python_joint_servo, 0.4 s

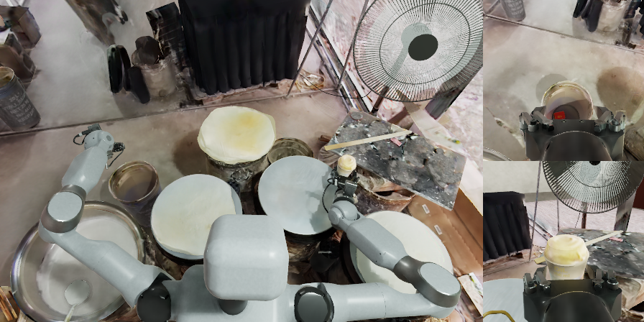R joints -136 -6 83 114 97 5 44, 588 -453 903, 90 -26 -36, -27 -96 1, 70. L joints 115 36 -61 -64 -150 36 -32, 641 606 895, 45 28 -85, 53 -85 0, 87. Camera -127 -36 2014, 55 3 -83, 4 -100 -1
right.servo_j([-2.369, -0.104, 1.457, 1.992, 1.694, 0.086, 0.768])
right.gripper.move(0.070)
left.servo_j([2.011, 0.631, -1.060, -1.115, -2.624, 0.632, -0.559])
left.gripper.move(0.087)

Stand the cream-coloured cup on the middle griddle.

right.servo_j([-2.384, -0.116, 1.447, 2.091, 1.663, 0.105, 0.808])
right.gripper.move(0.029)
